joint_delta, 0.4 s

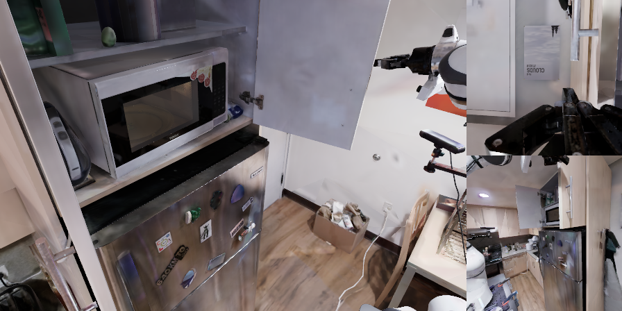R joints 11 -28 -53 -91 21 140 -46, 378 -501 276, 92 -29 -24, 30 95 -1, 0. Camera 252 540 512, 46 -72 -52, -84 -54 0

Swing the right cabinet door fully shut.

R432459608425486514528500
